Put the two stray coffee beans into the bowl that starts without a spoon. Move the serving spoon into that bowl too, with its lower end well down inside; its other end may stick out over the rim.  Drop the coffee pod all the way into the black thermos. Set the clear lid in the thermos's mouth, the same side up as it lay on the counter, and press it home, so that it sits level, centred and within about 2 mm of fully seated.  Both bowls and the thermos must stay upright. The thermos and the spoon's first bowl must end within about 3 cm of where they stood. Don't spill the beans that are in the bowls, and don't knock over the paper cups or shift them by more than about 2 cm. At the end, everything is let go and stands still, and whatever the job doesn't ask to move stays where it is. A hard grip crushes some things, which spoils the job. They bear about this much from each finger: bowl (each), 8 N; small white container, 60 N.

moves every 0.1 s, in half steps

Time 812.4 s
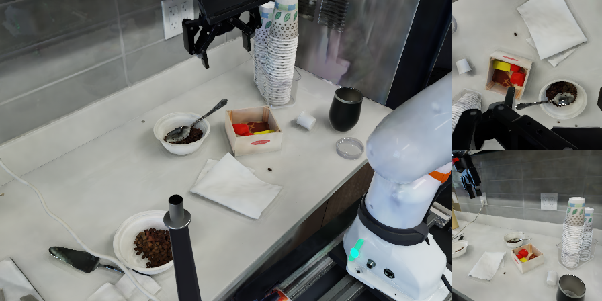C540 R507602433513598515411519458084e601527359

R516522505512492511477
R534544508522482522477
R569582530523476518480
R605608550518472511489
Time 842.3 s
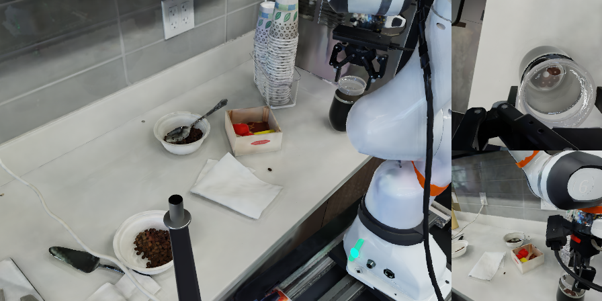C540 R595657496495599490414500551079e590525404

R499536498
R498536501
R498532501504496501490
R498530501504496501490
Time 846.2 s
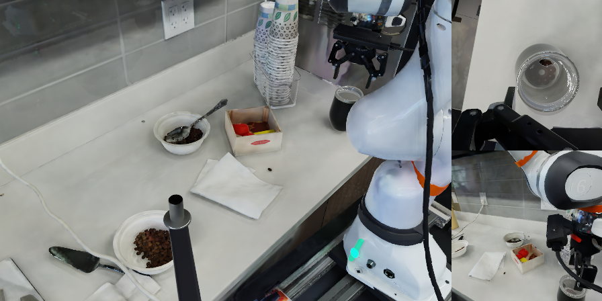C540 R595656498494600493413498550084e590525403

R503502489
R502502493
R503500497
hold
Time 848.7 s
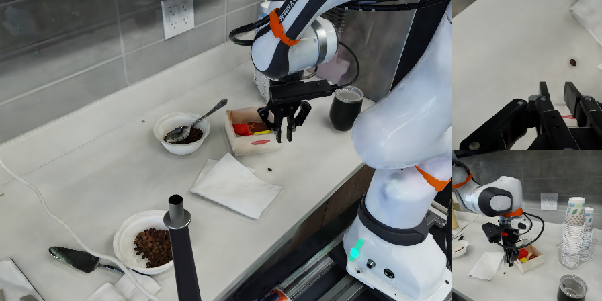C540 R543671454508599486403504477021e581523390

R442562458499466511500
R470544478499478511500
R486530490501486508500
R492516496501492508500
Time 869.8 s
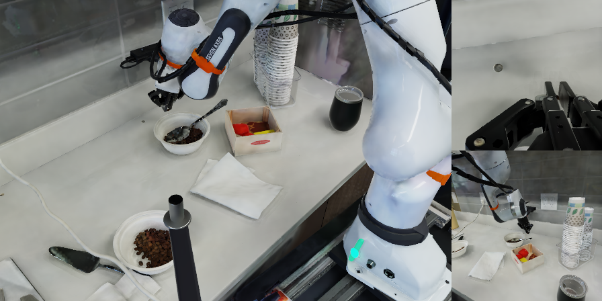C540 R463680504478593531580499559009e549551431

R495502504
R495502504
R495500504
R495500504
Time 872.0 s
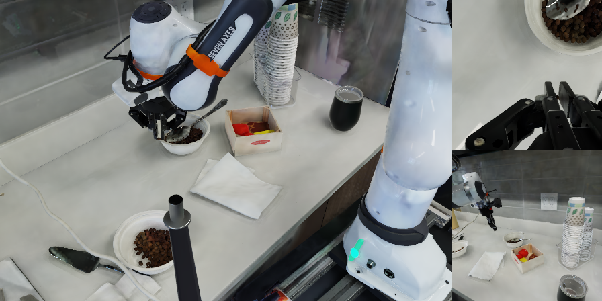C540 R467661442493598521599508493009e560529397

R526506308487540494491
R528510310488538496491
R529510312491538497491
R528512316491538497491
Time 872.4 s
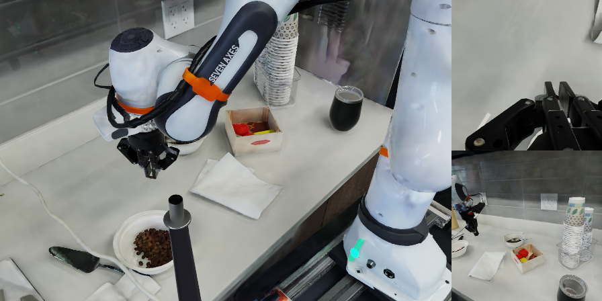C540 R466664412498599514597506476009e560528390

R529512318491538497491
R527516331493536498491
R524520343493534498491
R523544398495530497491
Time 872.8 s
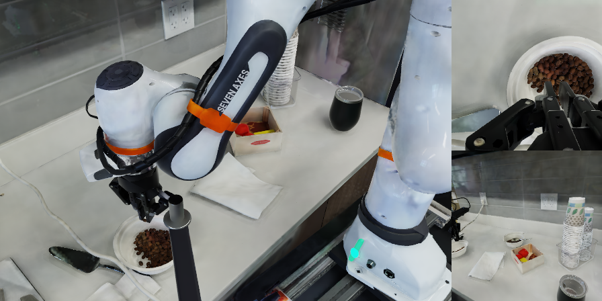C540 R467667385499600509592504462009e558528386

R520568447497524497491
R515578489499518496491
R511578507499512498491
R506554513502508499491
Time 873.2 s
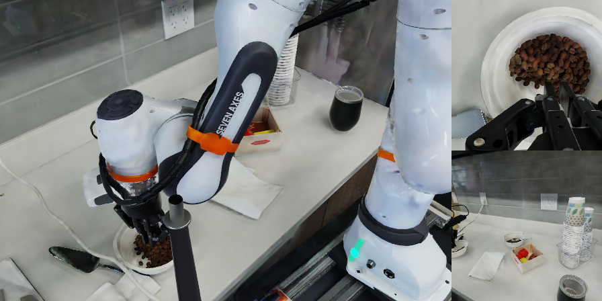C540 R469677379502600506590501456009e552531386

R502528514504506501491
R500508513505504503491
R499496511505504503491
R499494511505504503491
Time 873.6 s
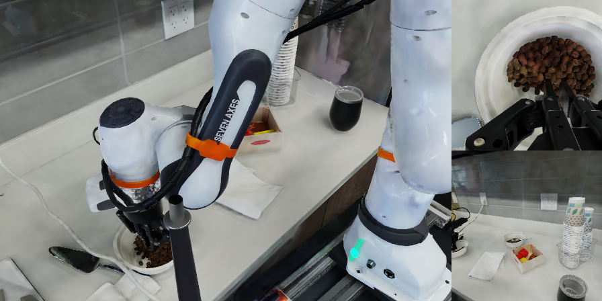C540 R469680380502600505589500455009e549533387

R501494510505504503491
R501494508
R502494506
R503494503
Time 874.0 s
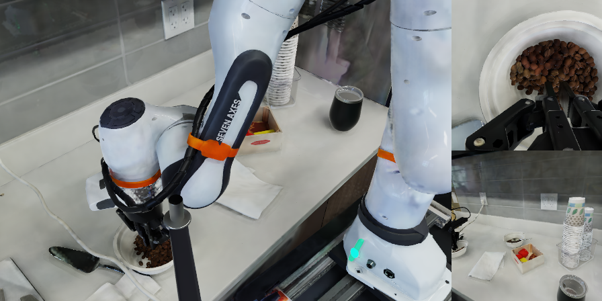C540 R469680381502600507588502453009e549533387

R504494501
R504496501
R506498500
R506500500
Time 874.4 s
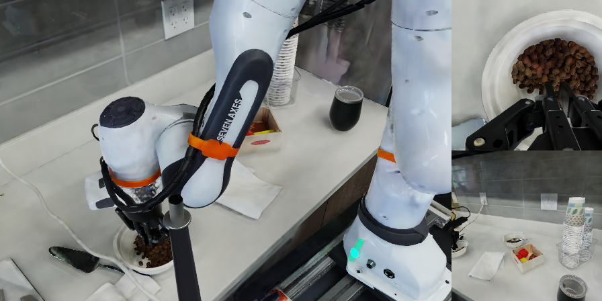C540 R468680381501600507588502453009e550532387

R507500502
R506500500
R504500501
hold
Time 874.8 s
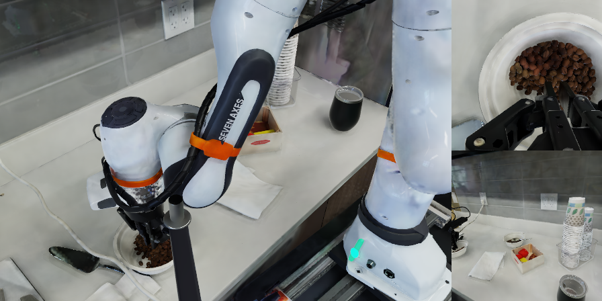C540 R469680381501600507588502453009e550532387

hold
hold
hold
R498500501500498500519
R498500501500498500519
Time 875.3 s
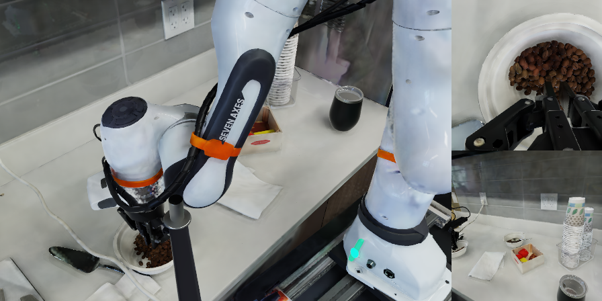C540 R469680381501600507588502453014e550532387

R498500501500498500519
R498500501500500500510
hold
hold
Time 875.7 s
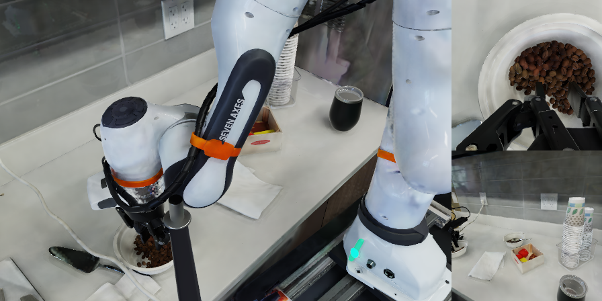C540 R469679381501600507588502453029e551532387

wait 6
R499476503
R500450506
R502426539497510499500
R510410568494522496500
R520420618492532496500
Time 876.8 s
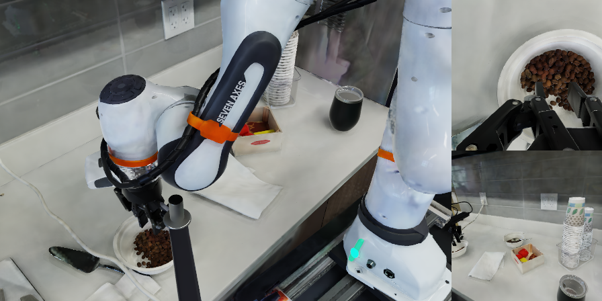C540 R469671387501600507585503448029e557529387

R529436653492538496500
R539462677492540496500
R549484682492538496500
R556494677492532496500
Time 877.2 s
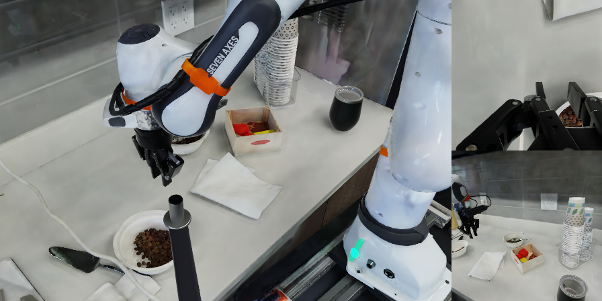C540 R473664416502600506573503431029e563527390

R559498672495526497500
R559494668496524499500
R557490667496522499500
R554486670494522502500
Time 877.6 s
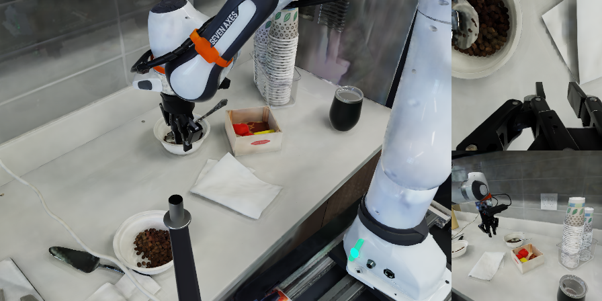C540 R483662444502600506562503422029e565527396

R552486670494520502500
R552486672492518502500
R550488673492516502500
R544496660492514502500
